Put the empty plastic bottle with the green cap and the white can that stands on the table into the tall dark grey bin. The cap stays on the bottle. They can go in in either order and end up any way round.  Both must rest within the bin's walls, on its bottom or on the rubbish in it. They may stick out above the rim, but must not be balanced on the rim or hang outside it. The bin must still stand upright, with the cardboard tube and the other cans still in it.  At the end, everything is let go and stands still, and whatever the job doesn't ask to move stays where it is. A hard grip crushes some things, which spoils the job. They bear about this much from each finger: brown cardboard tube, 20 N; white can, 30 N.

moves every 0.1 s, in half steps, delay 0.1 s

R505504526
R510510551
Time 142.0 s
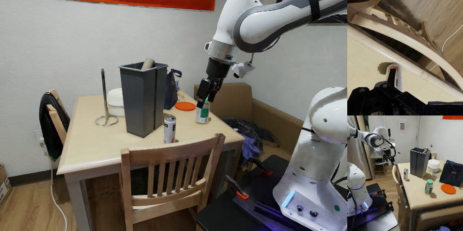C525 R531563410482598506445495417088e642472344

R515514581503498501500
R518518601
R516516600
R515516603503496501500
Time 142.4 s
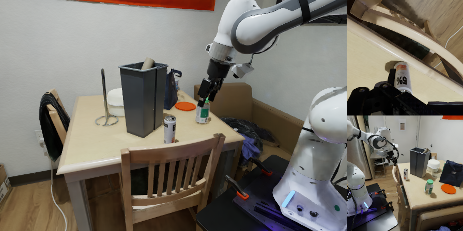C525 R534565420481598506445495417088e638470346

R513516604506496501500
R515516610506494501500
R512512583504496499500
R512512583
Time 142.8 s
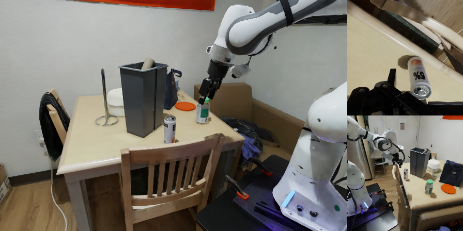C525 R536568433480598507445495416088e633467351

R513512589504496499500
R517514602504494499500
R513510582504496499500
R514512587504496499500
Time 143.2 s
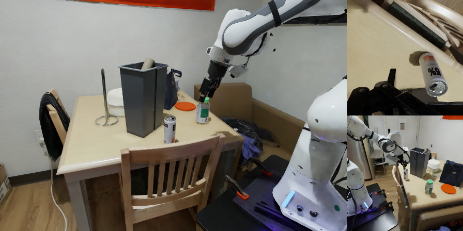C525 R538569444479597507446495416088e628465357

R514514591506496498500
R517516602506494498500
R515512581504496499500
R516514586504496499500
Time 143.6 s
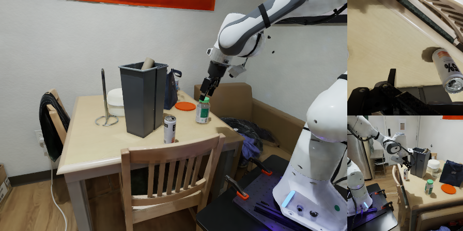C525 R540571455479597509447496415088e623463363

R514514591504496499500
R517514602506496501500
R512512580
R512514583
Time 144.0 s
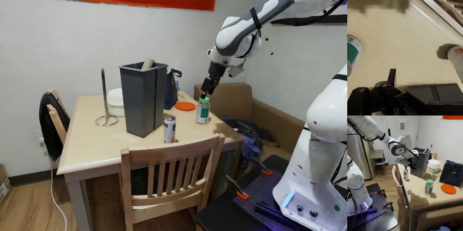C525 R543573466479597510448497415088e618463369

R510514587
R513516599504496502500
R510512580
R510514584
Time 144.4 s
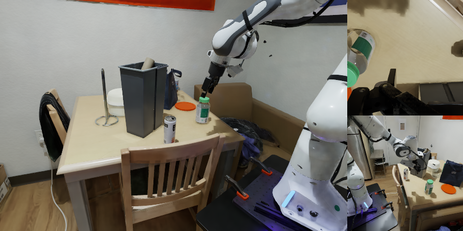C525 R545575477479597511448498415088e612463376

R511514589
R514516601504496502500
R511512582
R513516585
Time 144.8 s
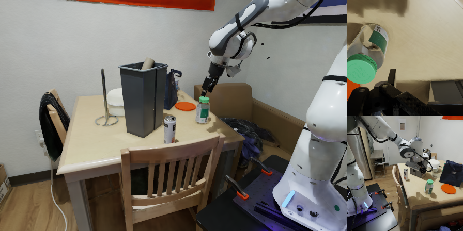C525 R546577488478597511449498414088e606464383

R513516589504496502500
R514514594504496502500
R514512579
R511512572
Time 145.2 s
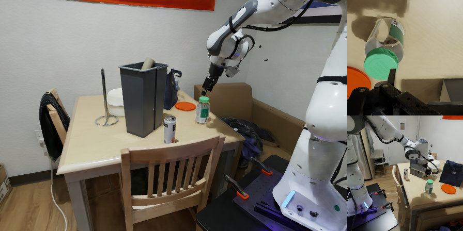C525 R549580499477597513449499414088e601466389

R507510562
R507506555501496502500
R508504548
R508504541
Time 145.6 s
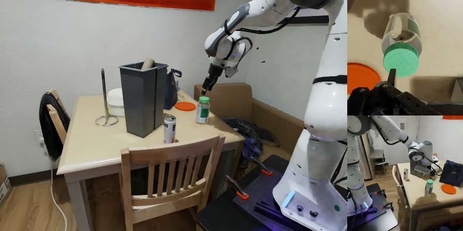C525 R549581506477596514449501414088e597469394

R506502532
R506500527
R505500526
R504500524
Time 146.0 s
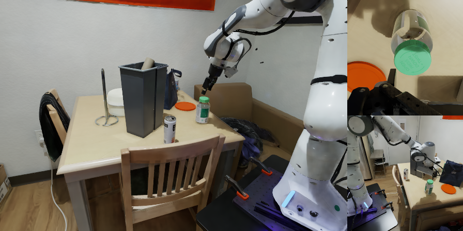C525 R550582510477596515449501414088e595470397

R505500523
R504500517
R503498512
R502498506
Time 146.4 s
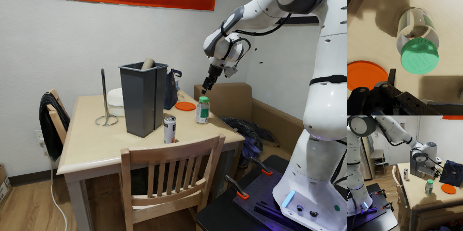C525 R551583513478596515449501414088e594471399

R502496503498496504500
R501496502498496504500
R502496503
R502496503
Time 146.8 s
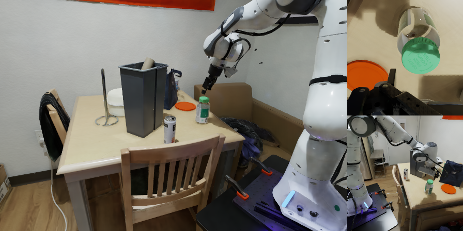C525 R551582513476596514450500413088e594471399

hold
hold
hold
hold
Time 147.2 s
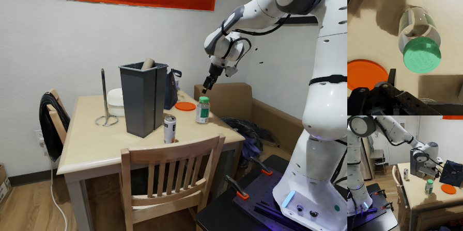C525 R551582514476596513451500413088e594471400

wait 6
R499522503
R496538505
R497546507
R498550511
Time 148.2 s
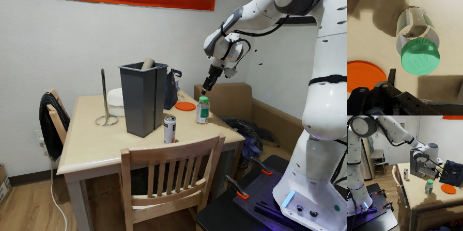C525 R550586513475596511451498413088e593472401

R497544514
R497536517
R497528517506500498500
R498522516506500498500
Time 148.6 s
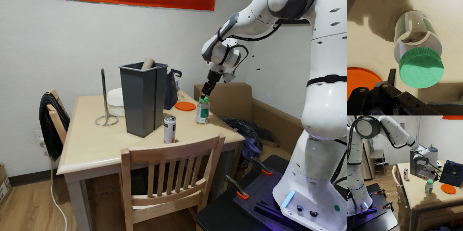C525 R550592513475596511451497413088e591474404

R498520516506500498500
R500520514
R500520514
R500516514
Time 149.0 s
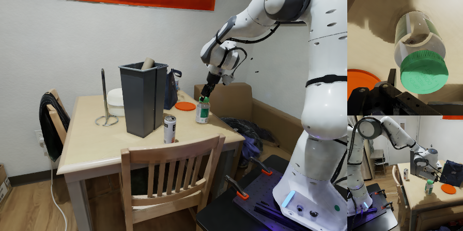C525 R549595514476596511452498413088e589476405

R500510512
R500504512
R499502510
R499500510
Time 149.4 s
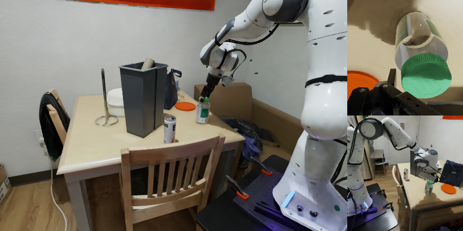C525 R549596514476596511452498413088e589476406

R501500509
R502502506
R502502503
hold
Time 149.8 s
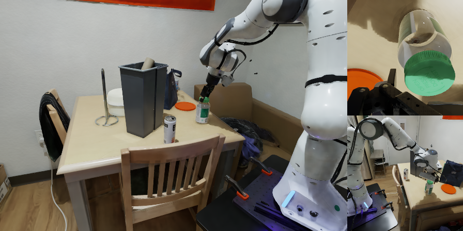C525 R549596516476596513451500413088e589476406

hold
hold
hold
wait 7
R499498498500500500460
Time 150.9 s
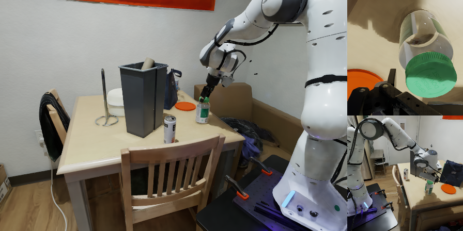C525 R549596515476596513451500413088e589476406

R499498498500500500460
R499498498500500500460
R501498497500500500460
R501498497500500500460
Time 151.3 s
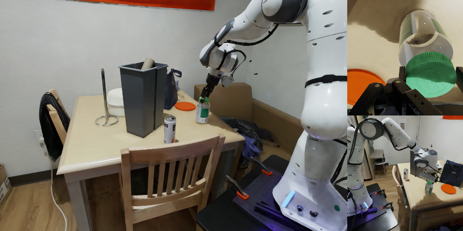C525 R549596516476596513451500413060e589476406

R501498497500500500460
R501498497500500500460
R501498497500500500460
hold
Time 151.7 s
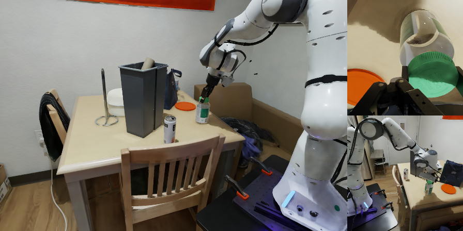C525 R549596515476596513451500413060e589476406

hold
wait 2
R500470500
R498442501
R495404496
